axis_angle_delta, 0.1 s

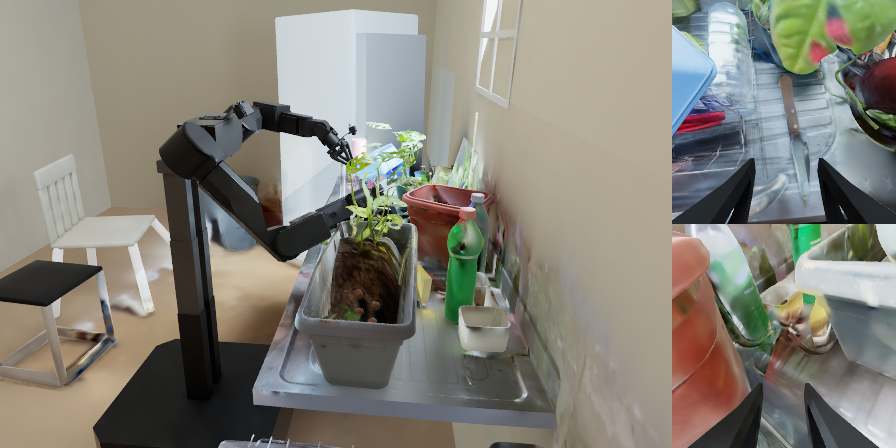R 567 -160 107, 65 -69 -33, -76 -60 -24, 32. L 389 401 171, 66 -5 -75, -7 -100 1, 48. Camera 545 -1481 608, -10 93 -34, 99 11 0

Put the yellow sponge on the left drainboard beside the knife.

right position: 1.2 -3.0 -1.5; rotation: 0.03 0.14 -0.99 4.4; gripper: 3.2
left position: 0.0 0.0 0.0; rotation: -0.83 0.53 0.13 0.1; gripper: 4.8
